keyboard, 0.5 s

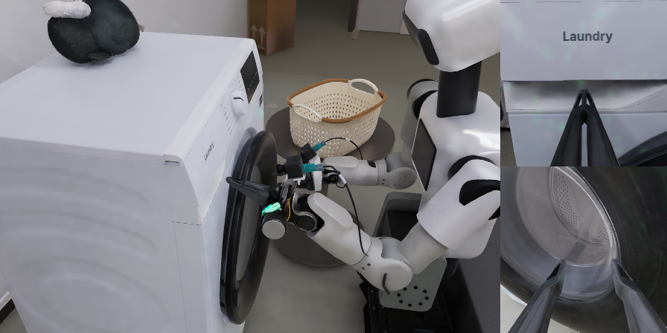R 71 651 918, -99 6 -13, -13 -7 99, 41. L -29 441 611, -92 -34 18, 20 0 98, 0. Camera 1190, 0 56 83, 100 0 0

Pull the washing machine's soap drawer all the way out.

L> a22 f3 w3 k1 l5
